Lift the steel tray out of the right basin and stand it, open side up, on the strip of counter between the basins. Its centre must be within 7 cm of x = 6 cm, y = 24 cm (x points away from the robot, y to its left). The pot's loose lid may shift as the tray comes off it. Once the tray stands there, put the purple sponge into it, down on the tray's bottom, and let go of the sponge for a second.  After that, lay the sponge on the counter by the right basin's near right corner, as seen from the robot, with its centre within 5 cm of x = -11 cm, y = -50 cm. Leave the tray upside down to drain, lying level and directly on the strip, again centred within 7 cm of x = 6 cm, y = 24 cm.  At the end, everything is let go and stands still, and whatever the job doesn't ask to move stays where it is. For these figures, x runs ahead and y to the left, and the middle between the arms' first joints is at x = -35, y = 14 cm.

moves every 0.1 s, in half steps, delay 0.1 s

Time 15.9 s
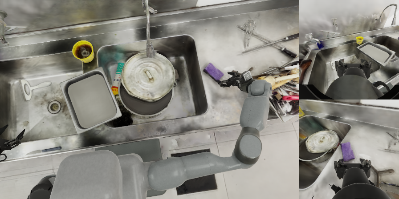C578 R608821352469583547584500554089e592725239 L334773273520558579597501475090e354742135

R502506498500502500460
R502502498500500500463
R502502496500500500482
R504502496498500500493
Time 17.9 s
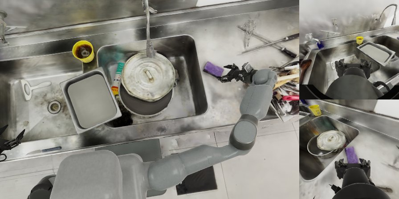C578 R601813358457582538566500575086e588723253 L334773273520558579597501475090e354742135

R474546520496490496500
R475550516
R485536509
R490524503
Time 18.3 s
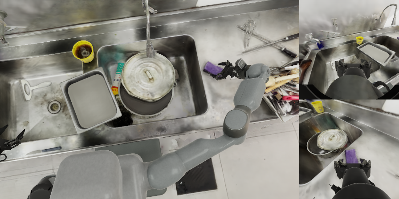C578 R596820362456583534561500579089e584725263 L334773273520558579597501475090e354742135

R496510502500500500460
R498504500500500502460
R500502500500500500463
R500502500500500500482
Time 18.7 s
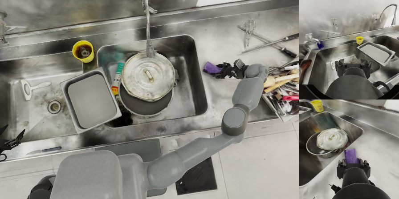C578 R595822362455583534561500579058e583726264 L334773273520558579597501475090e354742135

R500500500500500500487
R500500500500500500487
R500500500500500500487
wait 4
R498488500
R496476500
R492448499
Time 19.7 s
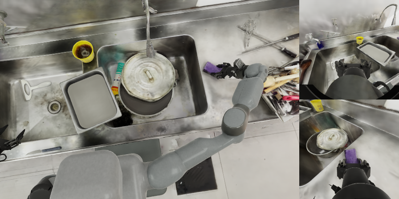C578 R595821363456583534561501579056e584725263 L334773273520558579597501475090e354742135

R490428497
R470414498504500504490
R450414498506500506490
R417432493509500509490
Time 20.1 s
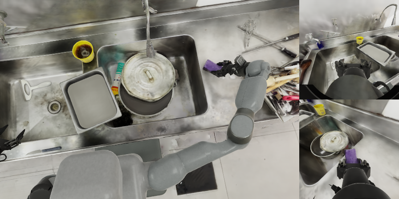C578 R591809361456584533561501579056e587721256 L334773273520558579597501475090e354742135

R395448488509500513490
R374468478507498515490
R366478475507500515490
R359486471507500513490
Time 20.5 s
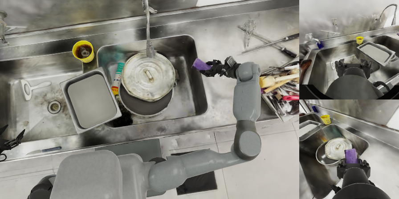C578 R573802359451579536562502579056e591722244 L334773273520558579597501475090e354742135

R359488469507500513490
R359490469507500511490
R359492469507500507490
R357494467506498506490
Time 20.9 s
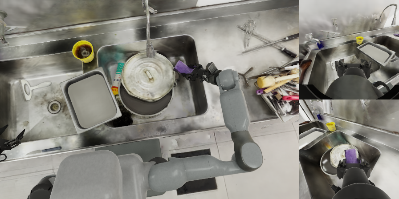C578 R543799355445573541563503578056e593727233 L334773273520558579597501475090e354742135

R357498467504498506490
R359500465502500506490
R357502463502500504490
R354502460
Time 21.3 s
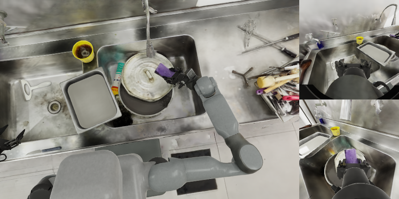C578 R516798350444569545565502576055e593727232 L334773273520558579597501475090e354742135

R354502454500496502490
R355502447
R359504443498498498490
R359504439
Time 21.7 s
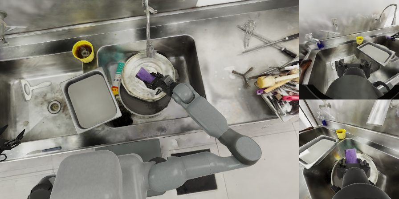C578 R490798343444568547566502575055e592723242 L334773273520558579597501475090e354742135

R356502435496494496490
R360506429493494491490
R360502429493494489490
R357500423491490485490
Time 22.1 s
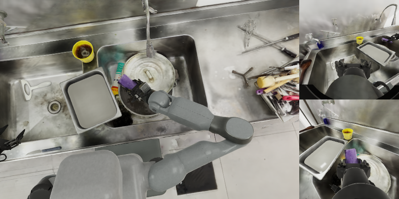C578 R465799333448572546568502574055e583716262 L334773273520558579597501475090e354742135

R361502423489488483490
R362506433491488485490
R369514442493490487490
R381528461495492490490
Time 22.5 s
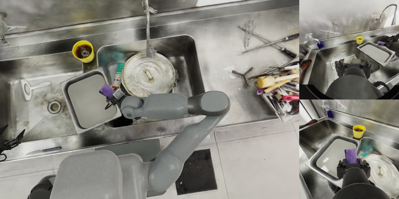C578 R440800320454580538566501575055e561709288 L334773273520558579597501475090e354742135

R385536473498494494490
R405550486e378518558
R417558489
R447566492
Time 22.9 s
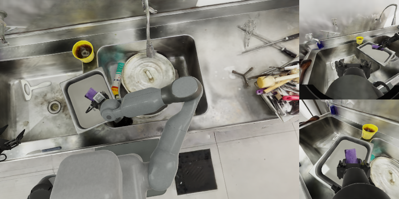C578 R420807317456582536564501577055e537710303 L334773273520558579597501475090e354742135

R463566491
R481556493
R490546495
R498528498
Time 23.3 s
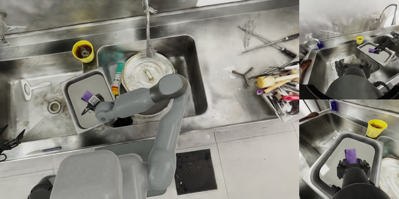C578 R413818316456582536564500577055e527716307 L334773273520558579597501475090e354742135

R500518498
R500506500500500500536
R500504500500500500536
R500502500500500500528
